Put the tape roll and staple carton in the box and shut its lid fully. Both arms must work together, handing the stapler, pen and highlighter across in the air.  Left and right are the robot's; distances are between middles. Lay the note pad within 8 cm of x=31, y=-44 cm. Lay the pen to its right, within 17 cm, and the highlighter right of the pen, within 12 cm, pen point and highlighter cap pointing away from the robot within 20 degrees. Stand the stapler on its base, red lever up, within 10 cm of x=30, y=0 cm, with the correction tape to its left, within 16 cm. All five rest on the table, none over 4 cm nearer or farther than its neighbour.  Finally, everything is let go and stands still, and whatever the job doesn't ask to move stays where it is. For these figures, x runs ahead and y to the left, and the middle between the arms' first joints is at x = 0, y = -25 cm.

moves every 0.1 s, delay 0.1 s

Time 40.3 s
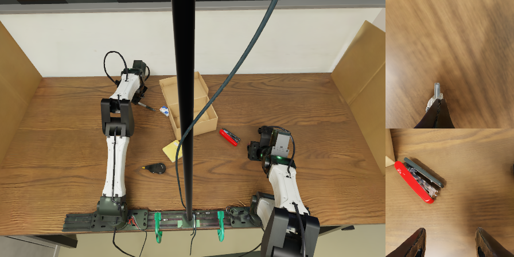C556 R560705367484571569598521501041 L427723443471591530550488586000

R478479506508512509500 L511487500501499500500
R471475508510512510500 L513473503503499499500
R483478509509512508500 L513472506505500499500
R485479508509514509500 L514463505507498496500
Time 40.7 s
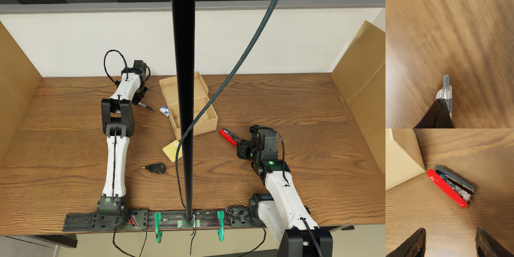C556 R548701367480566573596529500041 L428722441471592526550491586000

R480479508509514510500 L513457496505496493500
R474476508510513511500 L514447493506494491500
R475473511510515512500 L517443490507493489500
R476470514510516512500 L520442485508492488500
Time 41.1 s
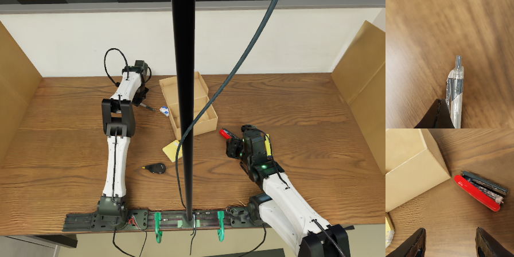C556 R537697367477560577592538499041 L431721436474595520546494588000

R476467516510516512500 L522450476505491487500
R486465517510515510500 L519464479503493490500
R482461517513515512500 L520471478502493489500
R474461516514514514500 L522472474501492489500
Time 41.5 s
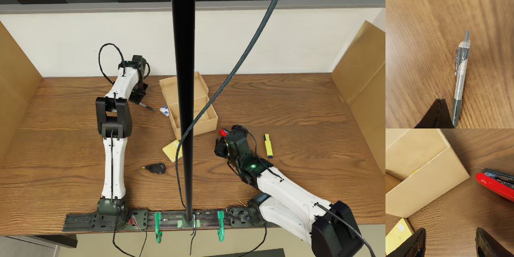C556 R527695368478556580589545493041 L435712430482597519538489592000

R473464514512512513500 L521469475502492489500
R473465515512513514500 L523463476504491489500
R470465515513514515500 L524464472503491488500
R475465514512512514500 L520468477503492490500
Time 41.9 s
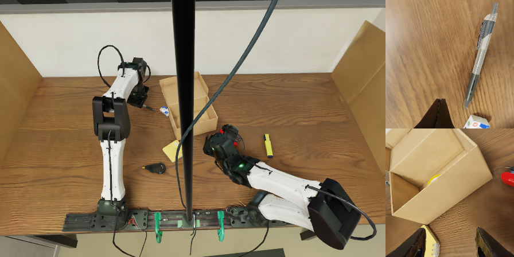C556 R514693370477549584584553492041 L440708419491599514529489595000

R475467513511513514500 L521471476502492489500
R470466514512513515500 L522473472501491489500
R476468513511511513500 L519475478501492491500
R477470512510511513500 L520474478502492491500
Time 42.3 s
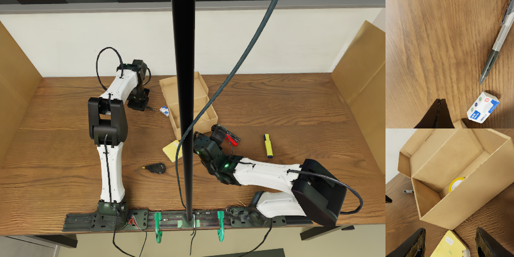C556 R505691371478543588580560491041 L444706412497599511522490597000

R473470512511511514500 L520476476501491490500
R465470513511510515500 L521477472500491490500
R467472513511511515500 L522476473500491490500
R470473513511511514500 L521477474500491490500
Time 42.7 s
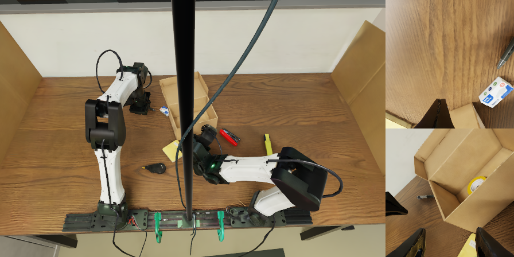C556 R495689372479536591574567491041 L448704404504600507513492599000

R472474512510510514500 L520478474499491490500
R474475512509510513500 L518480476499491491500
R475476512509509513500 L517482478499492492500
R477477512509509512500 L515483482501492493500
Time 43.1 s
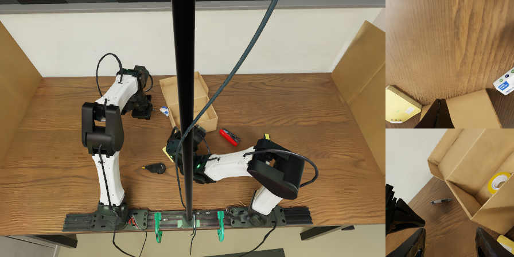C556 R485688375481528594568573492041 L453702397510599503505496600000

R480479512508508511500 L513483486502493493500
R487479509506507509500 L510483491503494494500
R494481512506507508500 L509485494502495495500
R497482514506507507500 L508487494502496496500
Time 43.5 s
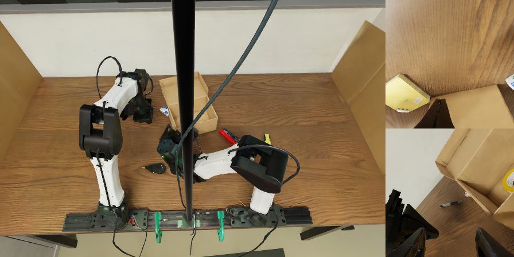C556 R479688377483524596564577492041 L455702392514599501499499600000

R498485516506507505500 L507488493502497496500
R499484513505506505500 L507487495502498497500
R500483513504505505500 L507486496503498497500
R500484514504505505500 L507487496503499497500
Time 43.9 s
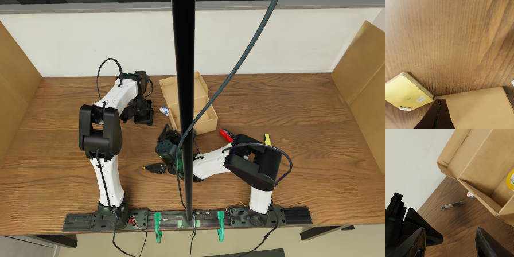C556 R478689378484522596562578492041 L455703390516599499496502600000

R499486515504504505500 L507489494502499496500
R498488513503504505500 L507488496503499497500
R498488511503503504500 L507486498504499497500
R497486510503503505500 L506484500504499497500
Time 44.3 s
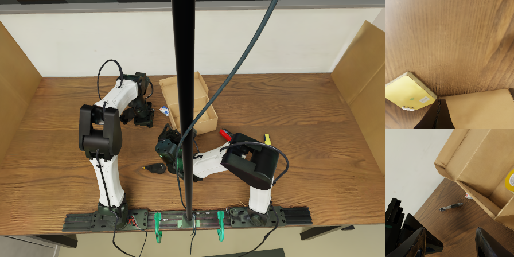C556 R478690379485522596562578492041 L456704389517599497496504600000

R498485510504503505500 L506484500504500498500
R498483510504503505500 L506484501505500498500
R499482510504503505500 L506484502505500498500
R499483509503503504500 L505486500504500498500
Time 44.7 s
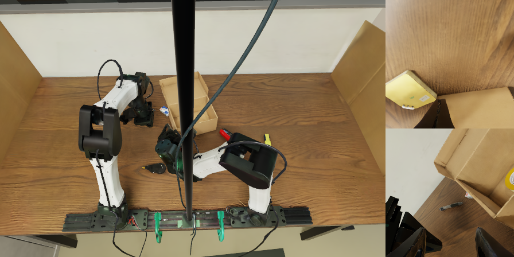C556 R477691379485522596562578492041 L456703389518598498496503600000

R499483509503503504500 L503492500
R499485507503503504500 L501497500
R501490505502502502500
R502494503
